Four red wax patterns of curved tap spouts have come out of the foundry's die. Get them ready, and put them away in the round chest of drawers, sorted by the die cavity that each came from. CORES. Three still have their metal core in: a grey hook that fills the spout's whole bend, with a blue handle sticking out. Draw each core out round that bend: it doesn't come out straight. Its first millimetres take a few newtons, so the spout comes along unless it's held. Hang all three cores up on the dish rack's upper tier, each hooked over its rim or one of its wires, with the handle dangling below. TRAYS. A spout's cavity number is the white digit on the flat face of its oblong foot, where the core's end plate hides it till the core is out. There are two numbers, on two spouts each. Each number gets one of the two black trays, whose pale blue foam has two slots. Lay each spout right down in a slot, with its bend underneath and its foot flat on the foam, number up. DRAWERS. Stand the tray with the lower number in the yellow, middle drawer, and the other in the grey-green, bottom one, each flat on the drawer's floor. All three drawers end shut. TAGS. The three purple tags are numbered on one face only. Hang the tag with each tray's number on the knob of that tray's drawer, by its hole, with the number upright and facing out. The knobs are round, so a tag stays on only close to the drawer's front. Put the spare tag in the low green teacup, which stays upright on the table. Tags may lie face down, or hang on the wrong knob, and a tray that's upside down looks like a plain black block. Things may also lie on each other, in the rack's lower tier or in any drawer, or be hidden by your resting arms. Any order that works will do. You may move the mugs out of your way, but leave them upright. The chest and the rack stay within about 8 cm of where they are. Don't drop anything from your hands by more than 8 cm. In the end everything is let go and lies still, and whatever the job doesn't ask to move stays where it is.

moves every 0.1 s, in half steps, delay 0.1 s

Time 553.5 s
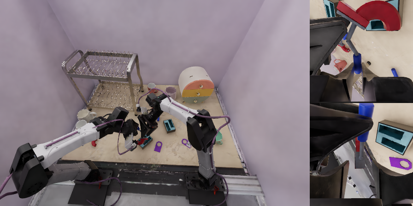C552 R483669324437567460549573548049 L472669337557579522428561466015

R498508483
R496504485
R495504486
R495504486
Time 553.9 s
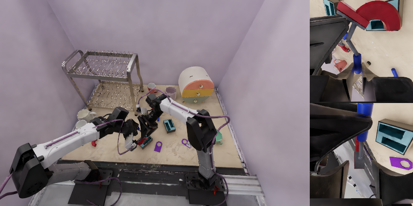C552 R483670323438567460549573547049 L472669337557579522428561466015

R495502486
R494498491
R496494495
R497492498
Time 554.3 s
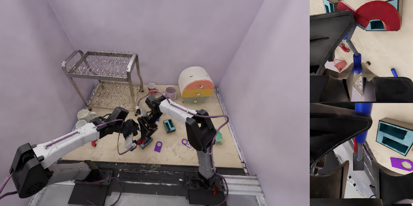C552 R482671322438567459549574547049 L472669337557579521428561466015

R498492499
R500492500
R500494500
R500494500
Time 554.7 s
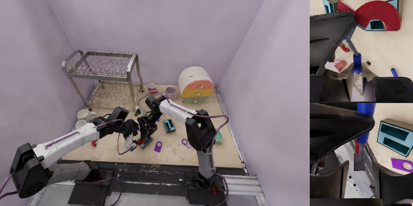C552 R482671321438566458548575547049 L472669337557579521428561466015

R500494500
R502494501
R502494501
R500494500
R502494501
R502496501
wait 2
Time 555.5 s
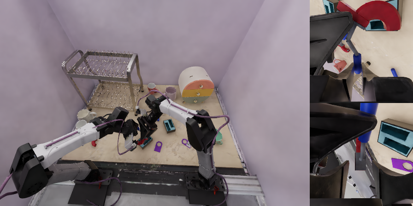C552 R482670321437566458547575547049 L472669337557579521428561466015

hold
R500500500498500499463
R500500500498500499463
R500500500498500499473
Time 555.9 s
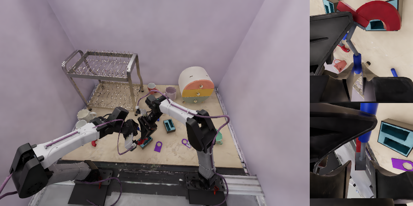C552 R482670321437566458547575547031 L472669337557579521428561466015

R500500500500500500491
R500500500500500500491
R500500500500500500491
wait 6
R500500500500504500490 L496504499497494498490
R501500498500510503490 L493506500494490495490
R501502496502518507490 L487510498487480490490
R502502494506524509490 L482514497482470484490
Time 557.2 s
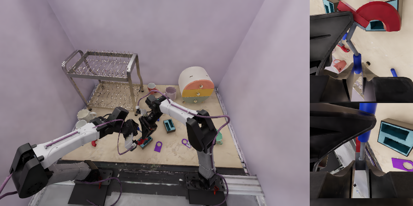C552 R482670321437566459548575546022 L472670337557579521429561465015

R498504496509528512490 L474518498477460480490
R494504501512532514490 L466518502475454476490
R494504505512534517490 L462518504474448478490
R492506507512536517490 L464518505472446477490
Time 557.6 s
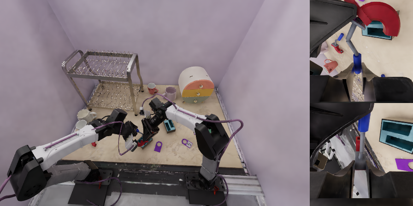C552 R483670318429563469549576543022 L471672334561577519439561450015

R492508507515536516490 L465520504474444478490
R491510508518536516490 L464520505472440477490
R490512510522534514490 L464518508475438476490
R489512512525534514490 L464516508474436475490
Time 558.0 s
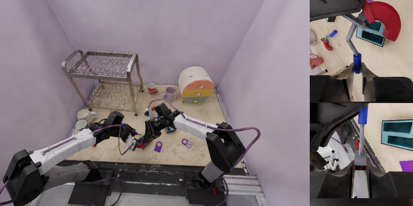C552 R484670316420558484549578538022 L468676331565574519455557431014

R487512510525532514490 L464516508474436475490
R486514509525532514490 L471514506475438476490
R488512509524534515490 L476510505478442476490
R487512510524534515490 L480510503480444477490
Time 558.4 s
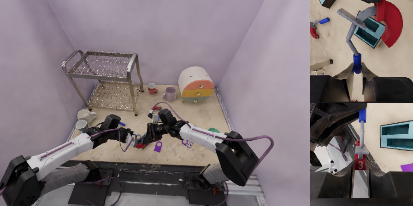C552 R484672315415553502550577539022 L464680328566571524483545412014

R488510513525536516490 L486506502481444476490
R486508515524536518490 L490504500484446475490
R488506513524536518490 L494502498484446475490
R489506514524536518490 L498498499485446474490
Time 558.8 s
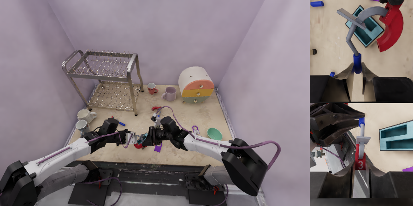C552 R483673314414547519550577539022 L461684324565570529507532405014

R489502514524536518490 L501496498485446474490
R490500517526538519490 L504494501486446472490
R490500517526538519490 L508492499486446469490
R493496520527540520490 L510492500486446469490
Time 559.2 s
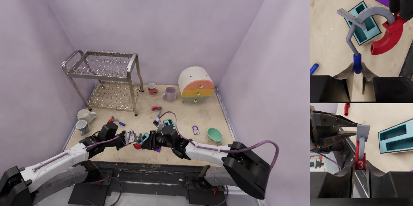C552 R482675312414541531551577539022 L461686320564569533527520406014

R493492522526540522490 L510492500486448472490
R494488531528542523490 L512494497485452474490
R497484538526540522490 L511496496487460478490
R498484539523536520490 L510496497490466480490
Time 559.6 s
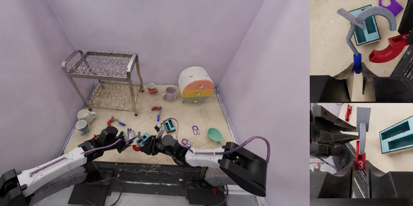C552 R480678309416533543551576541022 L462686318562567541551506414014

R502478537520530517490 L506494505496474485490
R505478534515524514490 L506492509501484488490
R507482530512520511490 L506492512504490491490
R507484528510518510490 L507494510506496492490
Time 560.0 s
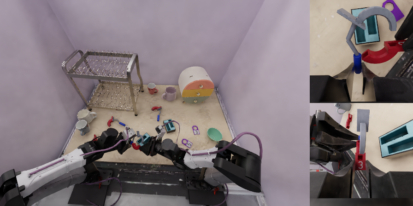C552 R479677311418528549551576541022 L462686317560567544559500419015

R507486528510516510490 L500484503508498493490
R506486525508516509490 L494476495506500495490
R505486524507514508490 L489470492506500495490
R503484520507512508490 L491478488
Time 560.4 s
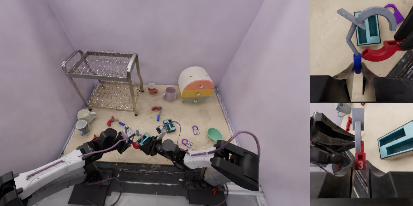C552 R480677312419526552550576541022 L461684318560564547561501421015

R504488518505510504490 L491484488
R505492516503508502490 L492486487
R504494511 L492484487
R498498496 L496474489
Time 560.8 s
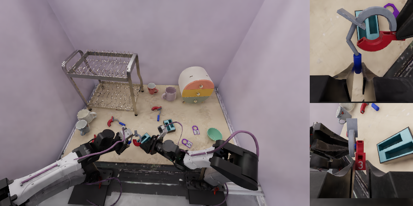C552 R480675315422522558551576540022 L459683316560564548561501421015

R494500491498494499490 L496468495
R494502488498492499490 L497466498
R494502488498492499490 L498472499
R496502489498492499490 L499478502
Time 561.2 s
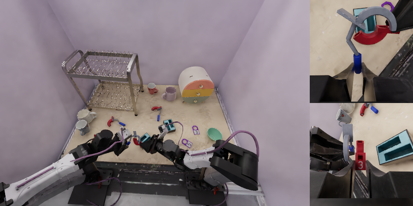C552 R481675315422522559551576539022 L458681315561564547560501420015

R497502490498494499490 L500482503
R496502492 L502482507
R498502496 L504480508
L504480508
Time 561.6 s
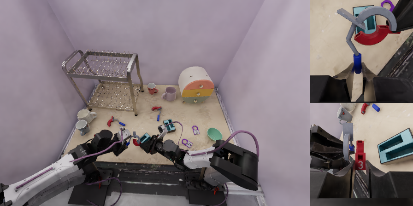C552 R480675314421522557550577540022 L458681314560565546560500420015

L505480506
L505486504
L502494501
R499496502
